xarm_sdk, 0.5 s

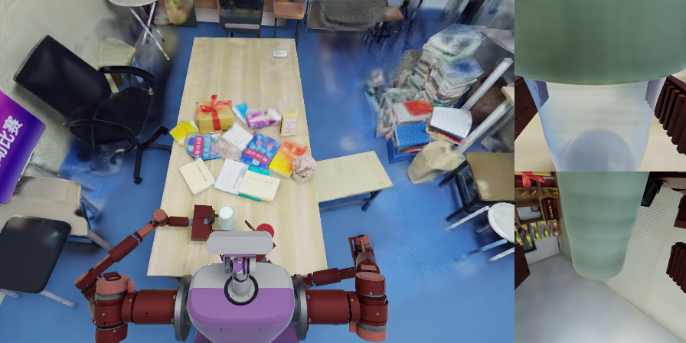R 336 34 162, 75 65 16, -65 76 -4, 91. L 395 93 84, 1 -99 -17, -100 -1 -1, 65. Camera -108 -29 1334, 54 -2 -84, 0 -100 2
right.set_servo_cartesian([335.9, 34.2, 162.5, -14.9, 80.2, 25.7])
right.set_gripper_position(844)
left.set_servo_cartesian([394.6, 92.5, 83.8, -177.3, -80.5, -91.9])
left.set_gripper_position(600)

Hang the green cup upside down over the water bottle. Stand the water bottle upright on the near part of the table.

right.set_servo_cartesian([378.3, -59.6, 158.9, -81.6, 53.3, -41.2])
right.set_gripper_position(850)
left.set_gripper_position(424)
